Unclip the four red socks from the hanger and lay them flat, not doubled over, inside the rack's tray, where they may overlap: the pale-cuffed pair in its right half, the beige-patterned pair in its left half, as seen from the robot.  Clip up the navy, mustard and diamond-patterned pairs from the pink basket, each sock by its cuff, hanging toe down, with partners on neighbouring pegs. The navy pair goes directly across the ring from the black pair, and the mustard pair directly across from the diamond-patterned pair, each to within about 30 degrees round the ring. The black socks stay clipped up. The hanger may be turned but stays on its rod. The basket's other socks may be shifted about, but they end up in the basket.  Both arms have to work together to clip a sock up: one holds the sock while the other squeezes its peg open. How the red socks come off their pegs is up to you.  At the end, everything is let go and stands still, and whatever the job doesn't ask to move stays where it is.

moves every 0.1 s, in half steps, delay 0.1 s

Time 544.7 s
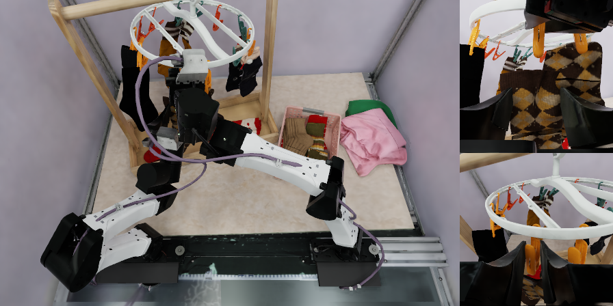C561 R466625373479490597595521522022 L464647366519443580598507482069

L497478503
L497488503
L497492503
L496498501
hold
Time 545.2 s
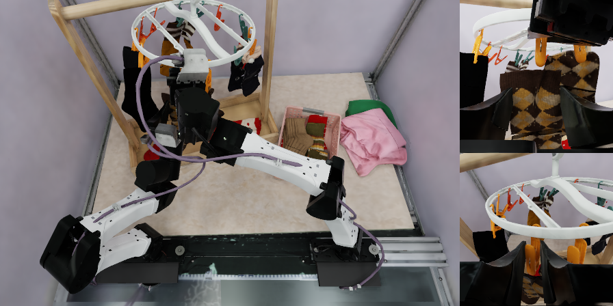C561 R467625374480490598595521522022 L464645366518443580598507482069

hold
hold
hold
hold
L503504503
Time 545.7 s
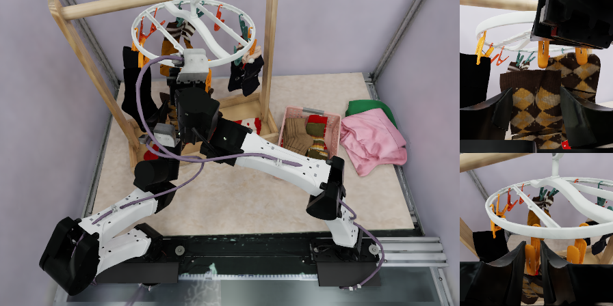C561 R467625374480490598595521522022 L463644366518442580598506483069

L504506502
L504504502
L503504500
L503504500
hold
